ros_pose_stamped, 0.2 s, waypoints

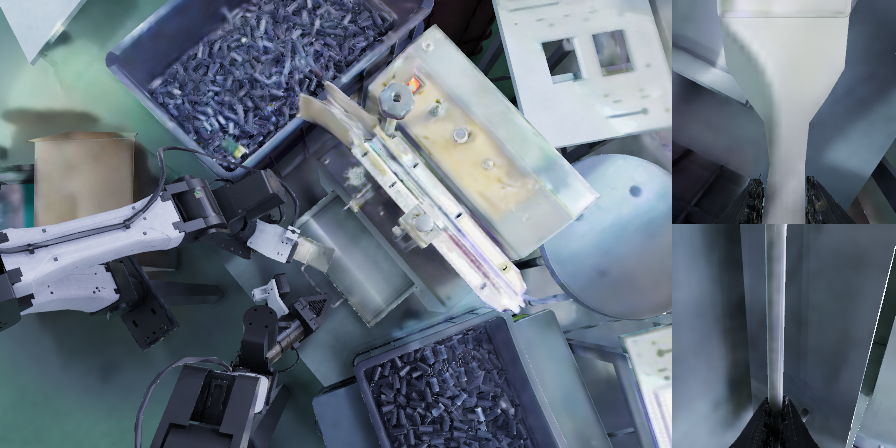R 294 -42 45, 85 4 -53, 53 3 85, 6. L 275 128 131, 17 -12 -98, -86 -51 -9, 23. Camera 316 -47 953, 9 13 -99, 81 -59 0
right_pose: {position: {x: 0.2935, y: -0.0421, z: 0.0453}, orientation: {x: 0.602, y: 0.636, z: 0.348, w: 0.336}}
right_gripper: {position: 0.0059}
left_pose: {position: {x: 0.2747, y: 0.1282, z: 0.1306}, orientation: {x: 0.862, y: -0.497, z: 0.104, w: 0.010}}
left_gripper: {position: 0.0231}

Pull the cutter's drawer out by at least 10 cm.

right_pose: {position: {x: 0.2742, y: -0.0433, z: 0.0466}, orientation: {x: 0.601, y: 0.641, z: 0.344, w: 0.332}}
right_gripper: {position: 0.0000}
left_pose: {position: {x: 0.3212, y: 0.0909, z: 0.1339}, orientation: {x: 0.765, y: -0.631, z: 0.127, w: -0.022}}
left_gripper: {position: 0.0000}
